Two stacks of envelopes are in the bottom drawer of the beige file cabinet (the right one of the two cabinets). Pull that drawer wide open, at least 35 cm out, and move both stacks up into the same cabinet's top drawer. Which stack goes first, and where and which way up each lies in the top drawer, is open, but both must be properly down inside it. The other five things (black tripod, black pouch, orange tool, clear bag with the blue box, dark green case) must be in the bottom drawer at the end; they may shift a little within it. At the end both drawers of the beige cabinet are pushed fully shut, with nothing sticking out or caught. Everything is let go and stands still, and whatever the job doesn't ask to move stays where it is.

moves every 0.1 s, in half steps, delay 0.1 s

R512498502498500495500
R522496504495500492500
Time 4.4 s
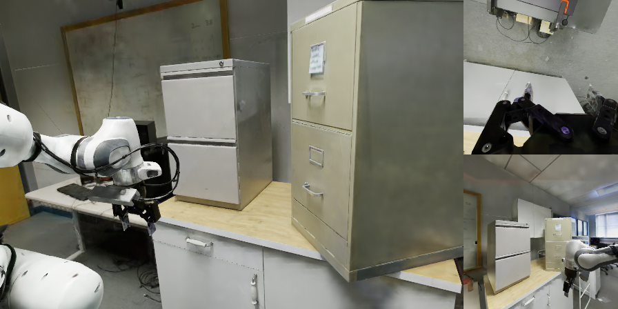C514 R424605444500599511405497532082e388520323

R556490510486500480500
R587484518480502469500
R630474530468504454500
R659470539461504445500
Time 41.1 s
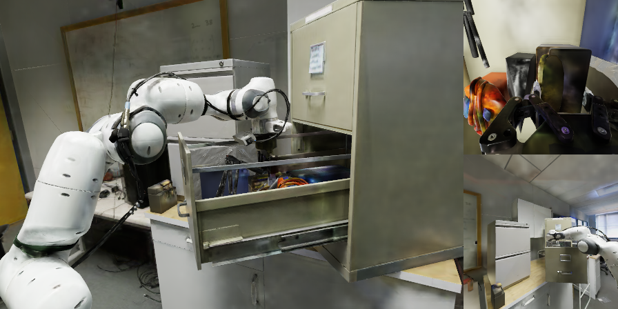C514 R528585485504600496476505597059e440525402

R472340489514498480490
R453310484513496471490
R439298481510496463490
R429312478506496466490
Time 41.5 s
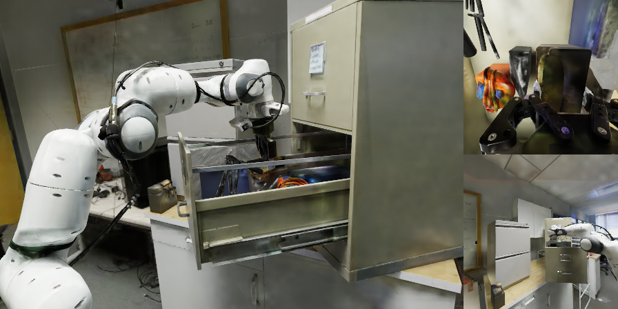C514 R527567486512599504476499597059e436521399

R422334475505496474490
R420352468506500483490
R419358459506504489490
R417356449508506495490
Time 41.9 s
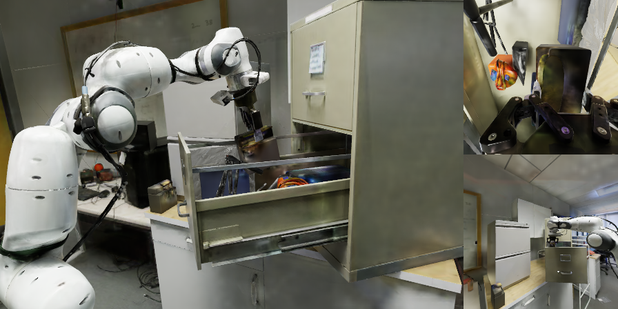C514 R517544487523597511473496596059e428515392

R412348445510508497490
R411360458511506500490
R409374474512504502490
R403398513516500504490
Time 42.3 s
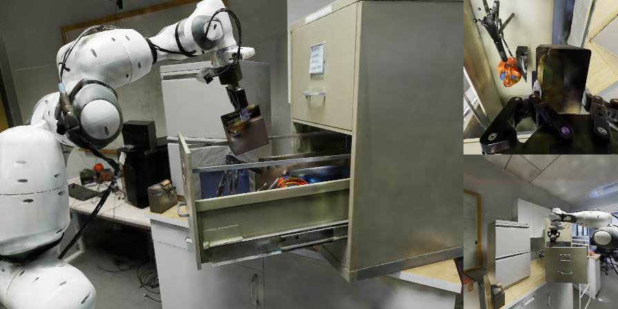C514 R507525483524596516476490596059e424512387

R398416543519498507490
R390440576519496507490
R386456598516494508490
R391486613511492506490
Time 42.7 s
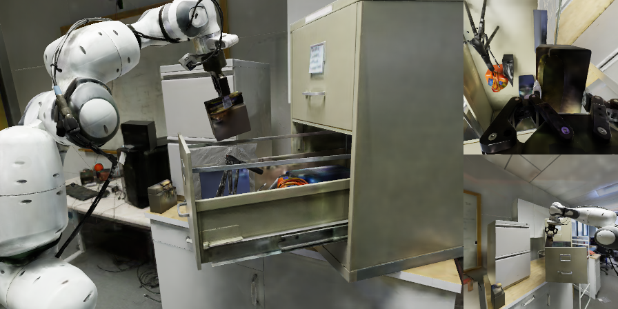C514 R492516491520595526474480594059e422511388

R398508622506490507490
R410538620500490504490
R417556618497490503490
R423570612494490500490
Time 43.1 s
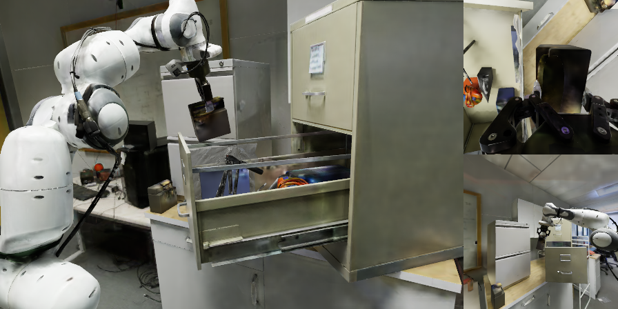C514 R476521509513595528470477592059e421514395

R426576605491490496490
R432582596489492494490
R434584590488492491490
R438588585489492489490
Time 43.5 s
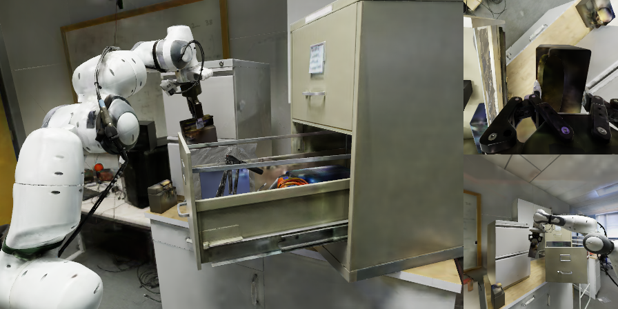C514 R464538526508597523464482592059e421520406

R438590584488490487490
R440594580490490486490
R438596579490490486490
R439598575490490486490
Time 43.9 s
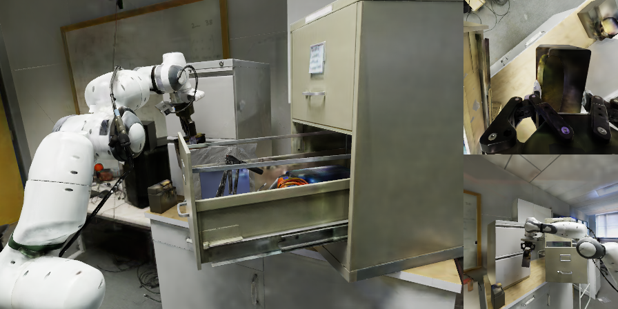C514 R453558539509598516458489590059e420527416

R441600572491490484490
R444602569493490485490
R447604566495490485490
R452608559496490488490
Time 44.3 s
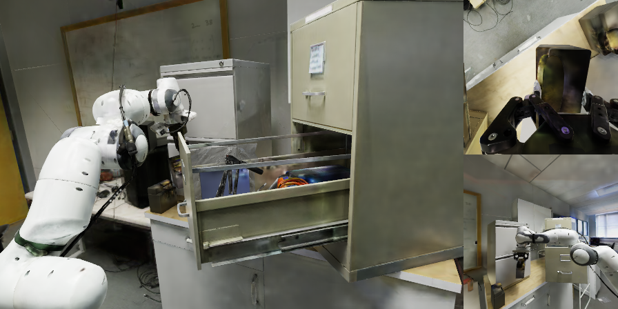C514 R443580550511599511453496588059e417535425

R459610553495492490490
R471610536495494496490
R483608523496496500490
R496590511496498500490
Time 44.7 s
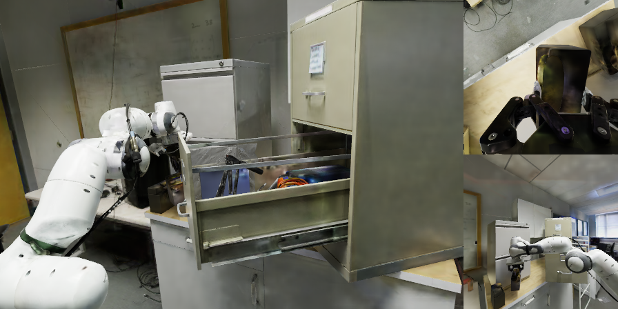C514 R436603557511599507449499586058e416543432

R499576502497498501490
R499548497
R496526494
R490514488
